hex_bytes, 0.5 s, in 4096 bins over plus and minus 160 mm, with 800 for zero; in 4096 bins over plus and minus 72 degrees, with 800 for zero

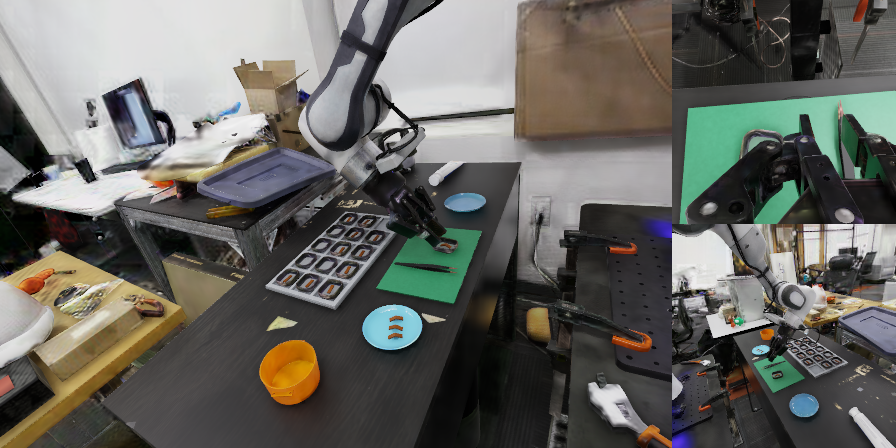R 115 378 586, 57 74 -34, -56 5 -83, 28. Camera 450, -10 47 88, 98 22 0

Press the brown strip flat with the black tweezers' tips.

72986B8B581889C7EBADA
